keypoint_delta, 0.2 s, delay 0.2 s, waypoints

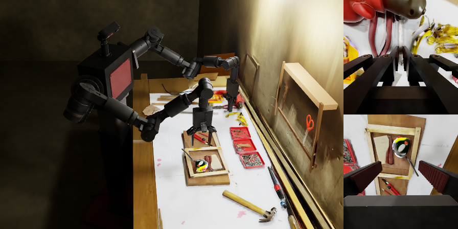R 153 1109 1350, 0 100 0, -98 0 -19, 85. L 396 1243 1881, 0 100 0, 37 0 -93, 9. Camera 1265, 0 56 83, 100 0 0

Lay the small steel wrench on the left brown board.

R500500500505500501496500500 L479498491496500505501500495
